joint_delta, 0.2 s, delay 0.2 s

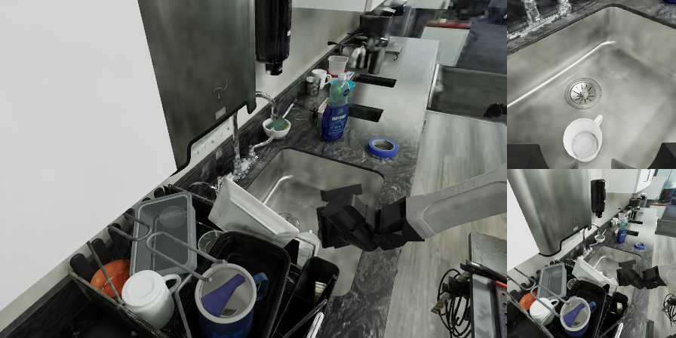R joints 7 122 75 -1 39 36, 502 -23 173, 60 -56 -57, -69 -72 -2, 37. Camera 420 497 784, 40 -68 -61, -87 -49 -2

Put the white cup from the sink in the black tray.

R511541523465531546500
